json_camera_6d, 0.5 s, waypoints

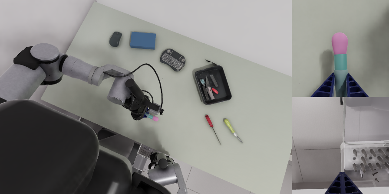R 81 318 886, 1 16 99, -92 -38 7, 2. L 6 91 827, 38 48 79, -41 85 -33, 18. Camera 885, 0 -16 -99
{"right": {"position": [0.081, 0.318, 0.886], "rotation": [-0.391, 0.909, -0.147, -0.920, -0.385, 0.069], "gripper": 0.002}, "left": {"position": [0.006, 0.091, 0.827], "rotation": [0.830, 0.195, -0.522, -0.406, 0.854, -0.326], "gripper": 0.018}}

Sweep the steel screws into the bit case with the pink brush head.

{"right": {"position": [0.081, 0.318, 0.886], "rotation": [-0.391, 0.909, -0.148, -0.921, -0.385, 0.069], "gripper": 0.000}, "left": {"position": [0.005, 0.074, 0.828], "rotation": [0.841, 0.173, -0.512, -0.386, 0.855, -0.346], "gripper": 0.000}}
